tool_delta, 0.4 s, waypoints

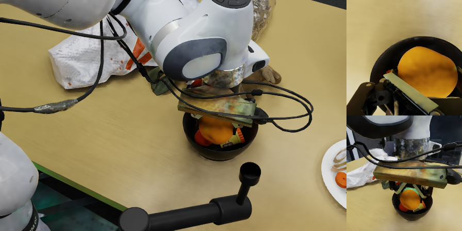R 90 767 642, 1 100 4, -96 0 29, 72. Camera 863, 0 75 66, 100 0 0

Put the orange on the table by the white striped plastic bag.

R501518454501501503460
